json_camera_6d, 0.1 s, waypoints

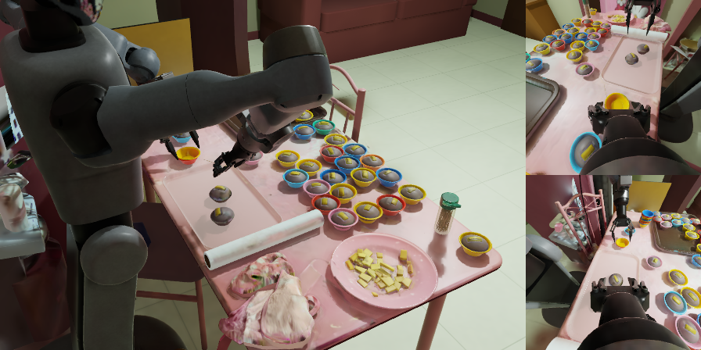R -100 -12 1340, -40 39 83, 76 -38 54, 67. L -232 -70 1563, 43 89 16, -66 43 -62, 87. Camera 869, 1 -82 -57
{"right": {"position": [-0.100, -0.012, 1.340], "rotation": [-0.522, -0.840, 0.148, 0.755, -0.375, 0.538], "gripper": 0.067}, "left": {"position": [-0.232, -0.070, 1.563], "rotation": [0.621, -0.159, -0.768, -0.657, 0.430, -0.620], "gripper": 0.087}}

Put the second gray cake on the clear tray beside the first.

{"right": {"position": [-0.100, -0.012, 1.340], "rotation": [-0.518, -0.842, 0.149, 0.759, -0.373, 0.534], "gripper": 0.067}, "left": {"position": [-0.239, -0.109, 1.545], "rotation": [0.622, -0.161, -0.766, -0.654, 0.432, -0.621], "gripper": 0.087}}
